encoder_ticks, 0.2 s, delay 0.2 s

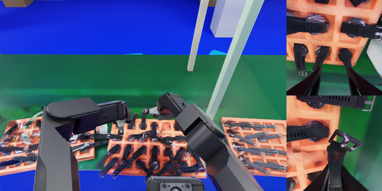R joints -67 -8 50 -15 21 56 29, 640 -38 95, 32 -1 -95, 94 8 32, 18. L joints 80 -22 -113 65 -59 -40 37, 580 177 113, 23 -1 -97, -7 100 -3, 45. Camera -8 48 917, 70 2 -71, 2 -100 -1
1284,1960,2612,1875,2287,2687,2378,18,2956,1801,763,2782,1381,1595,2471,45

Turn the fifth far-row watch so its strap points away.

1383,1967,2300,1785,2043,2334,2772,6,2956,1801,763,2782,1381,1595,2471,46
